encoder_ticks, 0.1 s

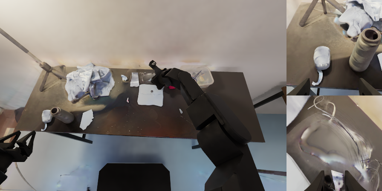R joints -55 19 61 -36 -47 32 34, 627 -144 14, 39 44 -81, 74 -67 -1, 23. L joints -31 -44 7 129 40 22 -33, 308 357 149, 87 1 -50, 1 -100 0, 55. Camera 229 -97 659, 43 2 -90, 1 -100 -2
1420,2267,2738,1636,1509,2418,2436,23,1693,1547,2125,3518,2498,2300,1677,55

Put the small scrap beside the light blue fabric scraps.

1391,2245,2759,1702,1530,2476,2405,24,1693,1547,2125,3518,2498,2300,1677,56
